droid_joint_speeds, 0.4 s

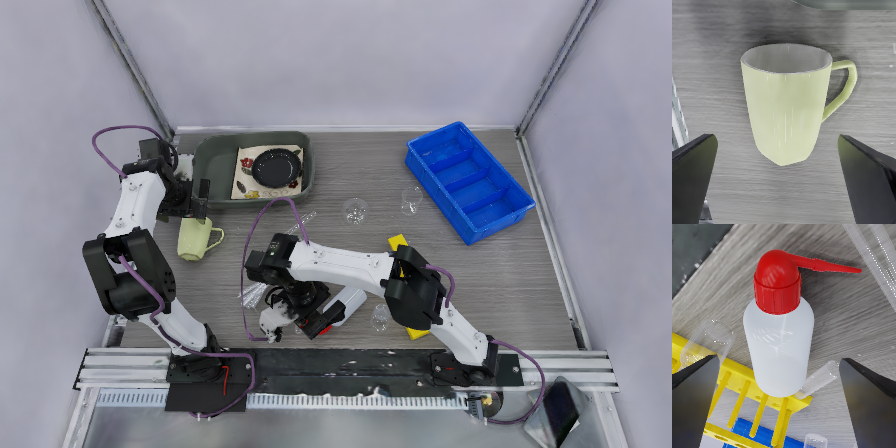R joints 72 129 114 -89 -7 -64, 122 40 81, -19 -18 -96, 67 69 -26, 86. L joints 14 97 78 -51 -1 15, 344 406 120, 34 10 -93, 1 -99 -10, 85. Camera -171 -10 951, 51 3 -86, 1 -100 -2

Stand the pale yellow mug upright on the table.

[0.00, 0.00, 0.00, 0.00, 0.00, 0.00, 0.00, 0.00, 0.64, 0.77, -0.67, -0.01, 0.01, 0.00]
